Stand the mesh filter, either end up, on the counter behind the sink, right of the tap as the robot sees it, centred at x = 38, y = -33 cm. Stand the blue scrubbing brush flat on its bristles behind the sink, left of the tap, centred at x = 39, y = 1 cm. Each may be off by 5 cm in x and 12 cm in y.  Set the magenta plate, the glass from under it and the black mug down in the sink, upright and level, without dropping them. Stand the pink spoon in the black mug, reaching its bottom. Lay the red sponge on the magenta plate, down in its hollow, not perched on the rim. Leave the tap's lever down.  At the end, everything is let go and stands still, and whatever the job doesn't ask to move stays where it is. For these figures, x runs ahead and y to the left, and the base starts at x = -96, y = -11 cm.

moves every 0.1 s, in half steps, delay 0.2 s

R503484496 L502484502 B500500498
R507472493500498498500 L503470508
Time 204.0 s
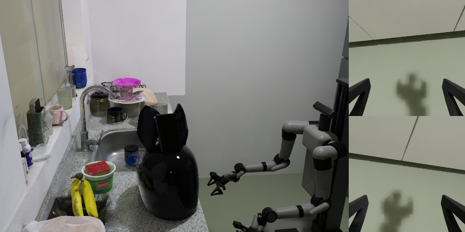C520 R555817747425566504486477596089e673765753 L575822612430568479490520598089e690766635

R512444483498496500500 L502438512502502502500
R519426480496494497500 L508422515504504503500
R519416474496494498500 L510414515504504502500
R519420474496494498500e508502501 L511414511504502502500e510504499
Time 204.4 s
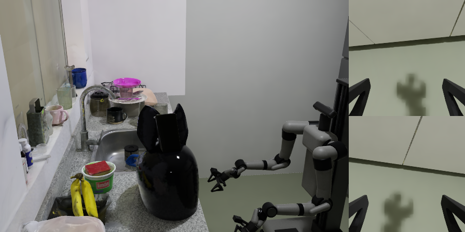C520 R555807744424564502485479597089e674766754 L575811614428567480491519598089e691766634

R519420474496494498500e502502498 L510414515504502502500e504502502
R519418478498496498500 L510414519506504501500
R517414478498494500500 L507412521506504501500
R514408474496494499500 L506408519504504502500
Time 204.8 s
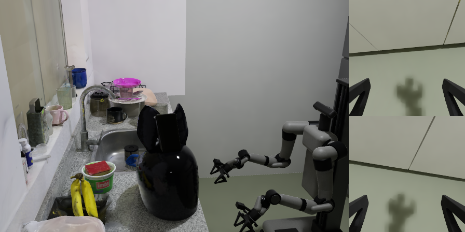C520 R559789739424565497481482596089e674765755 L577793617427566482492517598089e692766633

R513408476496494499500 L502400518503504504500
R513408476496494499500 L502402516505504505500
R514408474496494499500 L502402518505506505500
R514408472496494499500 L501402522505506505500
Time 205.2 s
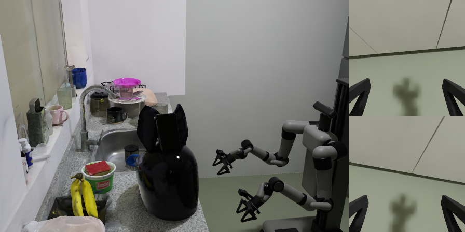C520 R562768734425565492477484596089e669763755 L579772620426565486493514599089e688764632

R514406472494494501500 L501402520505504505500
R514406472494494501500 L501400520505504505500
R512406481500496500500 L501400522505506505500
R510408483499492504500 L506394513
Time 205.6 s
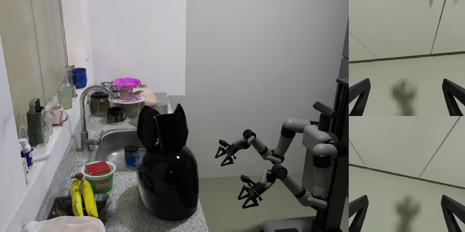C520 R565749726424563484472490595089e662757755 L580754624424564491496509599089e682759630

R506440497502500496500 L504428502
R509436491500496500500 L502430502500500502500
R511454493501500494500 L503460504
R512440485498496500500 L505438511
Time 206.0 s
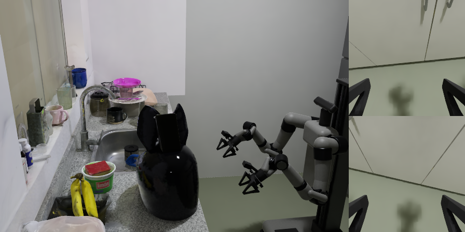C520 R566735724423562482469490595089e660747756 L580738626422562492497509600089e680748627

R512460487501500494500 L507456511
R512440483500496500500 L504432515504504502500
R511456491501500494500 L505452511
R511438489500496500500 L506434513e500448516
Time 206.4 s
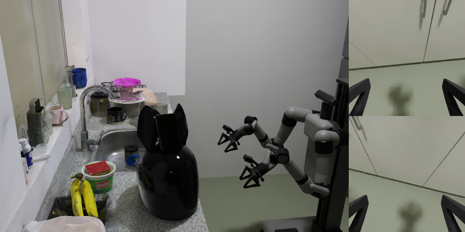C520 R568726721424562478467492594089e661737756 L581729627421561493497508600089e681739628

R511458491501500494500 L507458511e510452517
R510440485500496500500 L503432521506506503500
R511458491501500494500 L504456515506504501500
R509440489500498500500 L504432515504504502500
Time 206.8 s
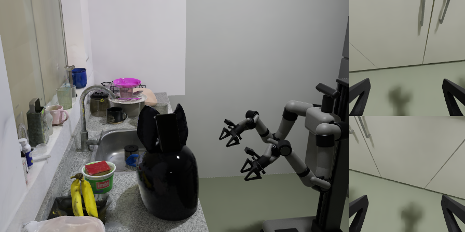C520 R569716718425561476465494594089e662728755 L582720628421561494499507600089e682730629

R511458491501500494500 L505456511
R510438487500496500500 L504434515
R509456493503500494500 L504456513e508450515
R512438487500498500500 L504434517504504502500e497446520
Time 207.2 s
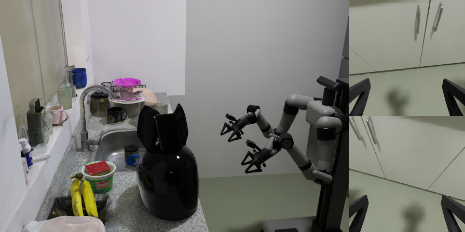C520 R571707716425561474464495593089e662719753 L582710629420560496499506600089e683722630

R509456491501502496500 L506454515506504501500
R509440489500498500500 L506432517506504501500
R509458493503500494500 L505454511
R511440489500496498500 L504434513504502502500
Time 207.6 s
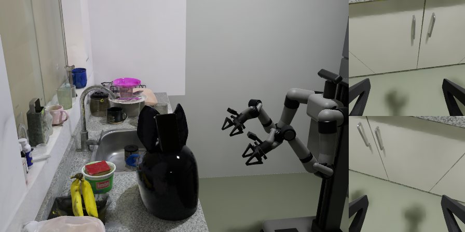C520 R572698713425560472462496593089e663711752 L583701631419559498501505600089e684714632

R511456491501498496500 L503452508
R514438488 L504434515
R512424481498494502500 L508418517504504501500
R512438487501500496500 L505434511
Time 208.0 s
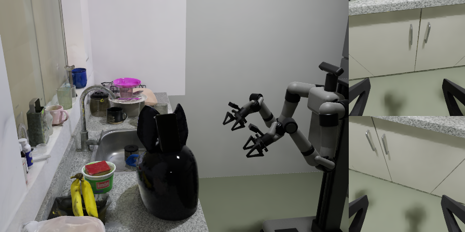C520 R573689711426560470460498592089e663702751 L583691633419558500502503600089e685705632

R510436487500496500500 L501422506
R511454493503502492500 L505454505
R511438489500498498500 L505436509502500500500
R511456491503500492500 L505454507
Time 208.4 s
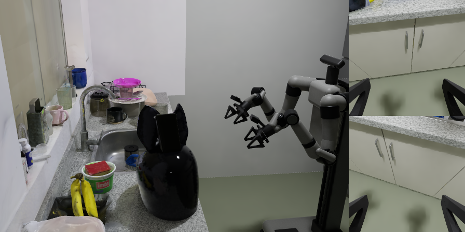C520 R575676707426558466458499591089e664692750 L584678636418557503504501600089e685694633

R509458493503502494500 L503454506
R509460491503502494500 L505460505500502500500
R506474499503502494500 L505472507
R503490504 L503486504
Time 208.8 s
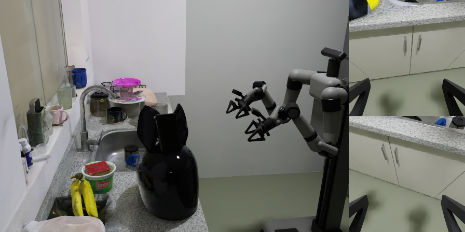C520 R576668705427559465457501590089e665684749 L585671636418557503504500600089e686686633

R501504506 L503498506
R501510506 L501502504
R501512506 L501504504
R501510506 L501502504
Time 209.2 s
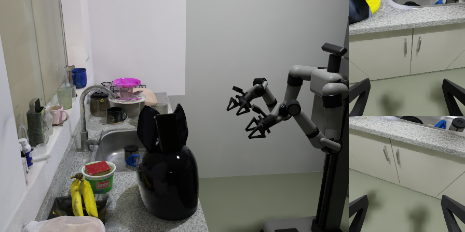C520 R577665704428559464457501590089e666679748 L585668636418557503504501600089e688682632

R501508504
R502504502
hold
hold
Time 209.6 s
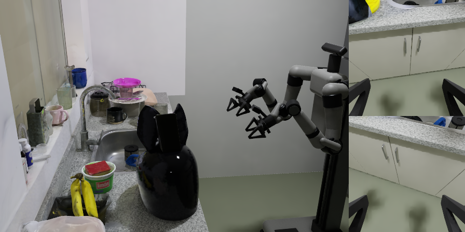C520 R577666705428560466457501590089e666680748 L585669637418557503505501600089e688682632

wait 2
B505500500
B510499500
B515498500
B518498500
B519497499
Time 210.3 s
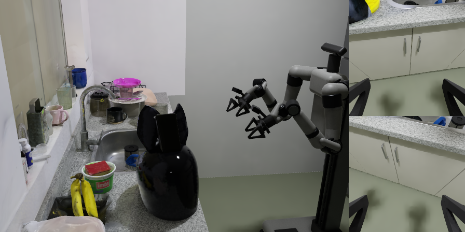C520 R576666705428561466457501590089e665680748 L584669637418557503505501600089e687682632

B519497499
B519497500
B519497500
B519497499
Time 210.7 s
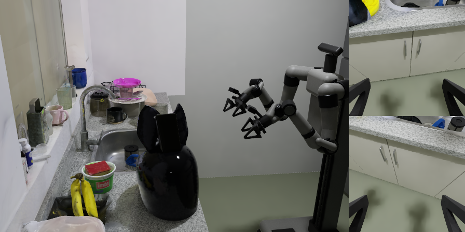C520 R571666705428561466458501591089e660680748 L579669637418557504505500600089e682682632

B519496499
B518496499
B518496500
B518497500
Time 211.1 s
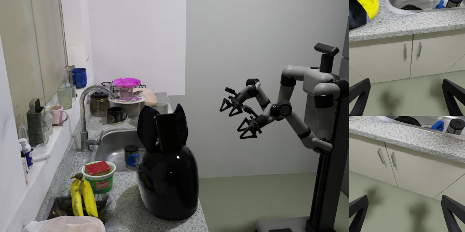C520 R566666705428561466458501591089e655680748 L574669637418557504505500600089e677682632

B519497499
B519497499
B519497499
B519497500
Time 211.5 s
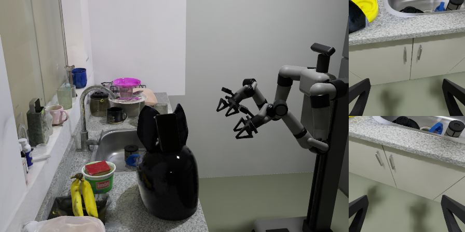C520 R562666705428561466458501591089e650680748 L569669637418557504505500600089e673682632

B519497500
B519496499
B519496499
B519496500
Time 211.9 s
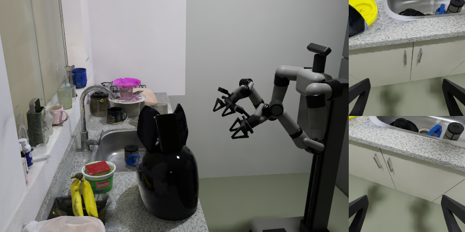C520 R557666705428561466458501591089e646680748 L564669637418557504505500600089e667682632

B519497500
B518497499
B518497499
B518497499
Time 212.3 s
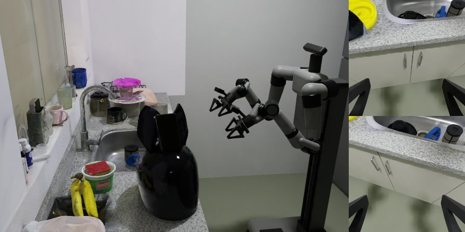C520 R551666705428561466458501591089e640680748 L559669637418557504505500600089e662682632

B519497500
B519497500
B519496499
B519496499
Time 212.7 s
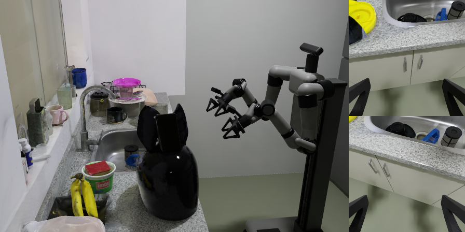C520 R547666705428561466458501591089e636680748 L554669637418557504505500600089e658682632

B519496500
B519497500
B519497499
B519497499
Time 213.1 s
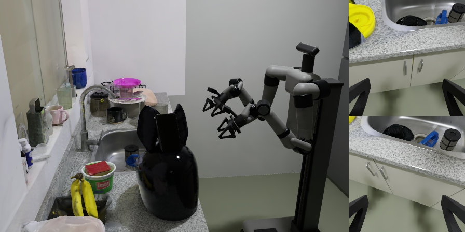C520 R541666706428561466458501591089e630680748 L549669637418557504505500600089e652682632

B519497499
B518497500
B518497500
B518496499
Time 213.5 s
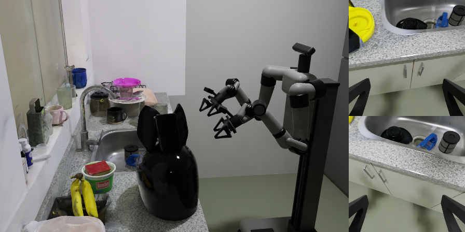C520 R537666706428561466458501591089e626680748 L544669637418557504505500600089e648682632

B519496499
B519496499
B519497500
B519497500
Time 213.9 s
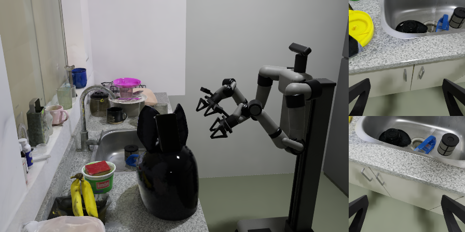C520 R532666706428561466458501591089e621680748 L539669638418557504506500600089e642682632

B519497499
B519497499
B519497500
B519497500
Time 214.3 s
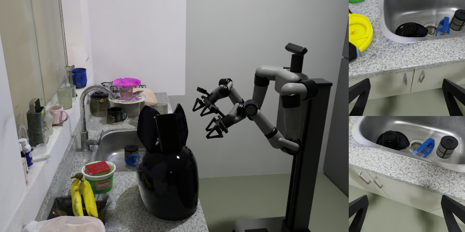C520 R527666706428561467458501591089e616680748 L534669638418557504506500600089e638682632

B518496499
B518496499
B518496499
B519497500
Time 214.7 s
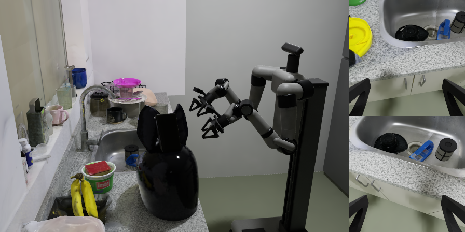C520 R522666706428561467458501591089e612680748 L529669638418557505506500600089e633682632

B519497500
B519497499
B519497499
B519497500
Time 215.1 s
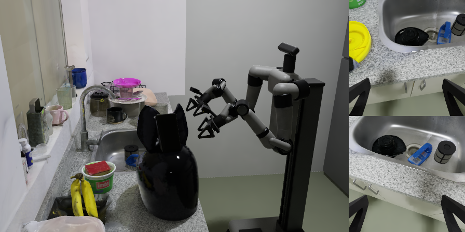C520 R518666707428561467459501591089e607680749 L525669638418557505506500600089e628682632

B519497500
B519497499
B519496499
B519496499
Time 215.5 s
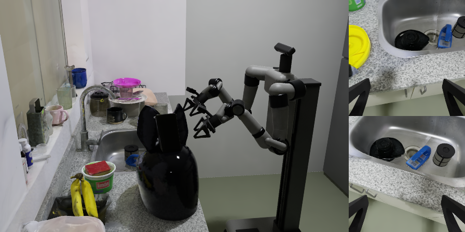C520 R512666707428561467459501591089e601680749 L519669638418557505506500600089e622682632

B518496500
B518497500
B518497499
B519497499
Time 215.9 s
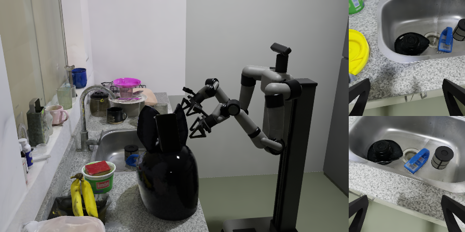C520 R507666707428561467459501591089e596680749 L514669639418557505506500600089e617682633

B519497500
B519497500
B519497499
B519496499
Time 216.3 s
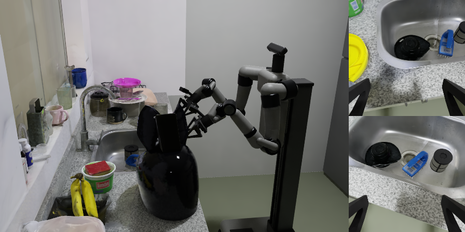C520 R503666707428561467459501591089e592680749 L510669639418557505506500600089e613682633

B519496499
B519496500
B519497500
B519497499
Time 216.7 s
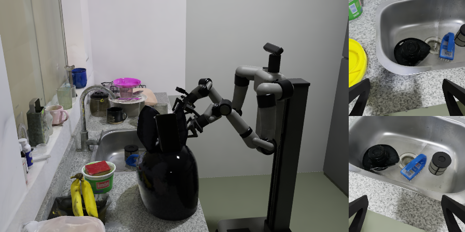C520 R497666707428561467459501591089e587680749 L504669639418557505506500600089e607682633

B519497499
B518497499
B518497500
B518497500
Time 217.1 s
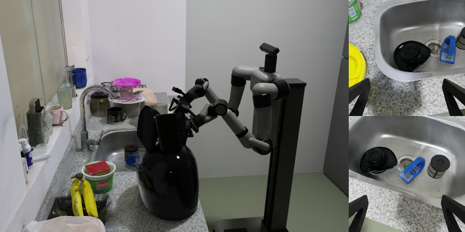C520 R493666708428561467459501591089e582680749 L500669639418557505506500600089e603682633

B519496499
B519496499
B519496500
B519497500
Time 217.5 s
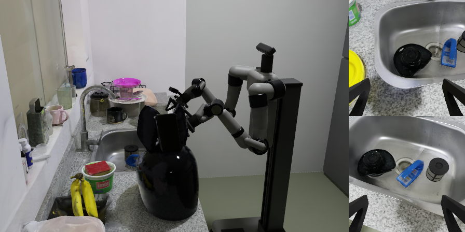C520 R488666708428561467459501591089e578680749 L495669639418557505507500600089e598682633

B519497499
B519497499
B519497500
B519497500
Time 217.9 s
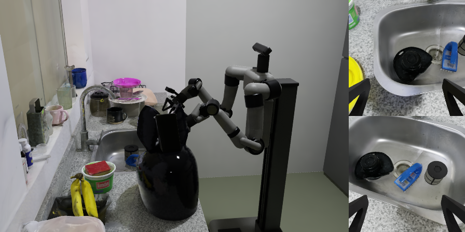C520 R483666708428561467459501591089e573680749 L490669640418557505507500600089e593682633

B519496499
B518496499
B518496499
B518497499
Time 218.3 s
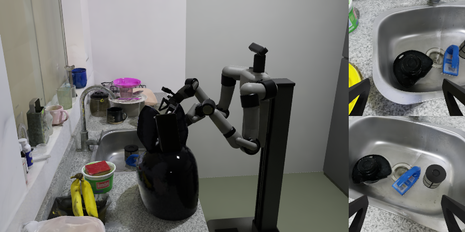C520 R478666708428561467459501591089e567680749 L484669640418557505507500600089e587682633

B519497500
B519497500
B519497499
B519497499
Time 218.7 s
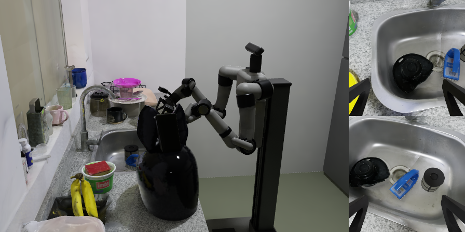C520 R474666708427561467459501591089e563680750 L480669640418557505507500600089e583682633

B519497500
B519497500
B519496499
B519496499
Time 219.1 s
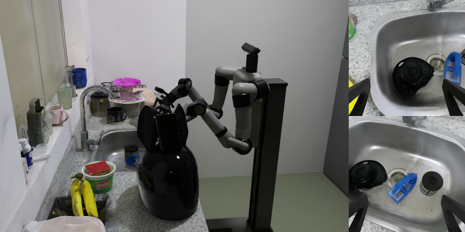C520 R469666709427561467460501591089e558680750 L475669640418557506507500600089e578682633

B519496500
B518497500
B518497499
B518497499
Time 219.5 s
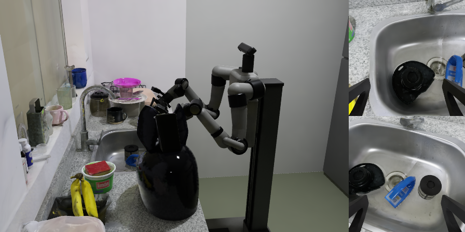C520 R464666709427561467460501591089e553680750 L470669641418557506507500600089e573682634

B519497499
B519497500
B519497500
B519496499
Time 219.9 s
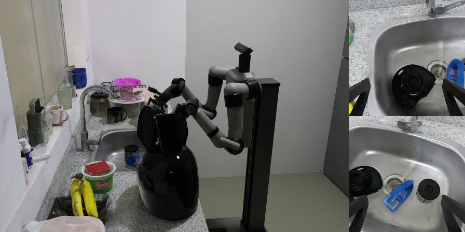C520 R459666709427561468460501592089e549680750 L465669641418557506507500600089e568682634

B519496499
B519496499
B519497500
B519497500
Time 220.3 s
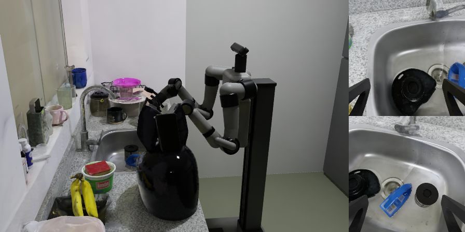C520 R454666710427561468460501592089e544680750 L460669641418557506507500600089e563682634

B519497500
B519497499
B518497499
B518497499
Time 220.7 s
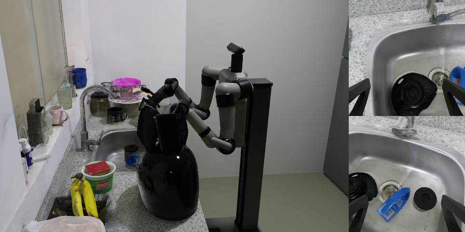C520 R449666710427561468460501592089e539680750 L455669641418557506507500600089e558682634

B518496500
B519496499
B519496499
B519497500
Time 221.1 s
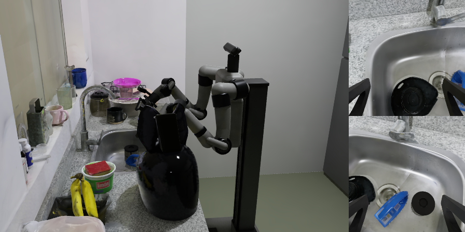C520 R444666710427561468460501592089e534680751 L450669642418557506507500600089e553682634

B519497500
B519497499
B519497499
B514497499
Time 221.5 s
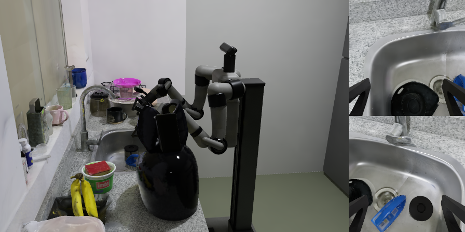C520 R439666710427561468460501592089e529680751 L445669642418557506508500600089e548682634

B509498500
hold
hold
hold
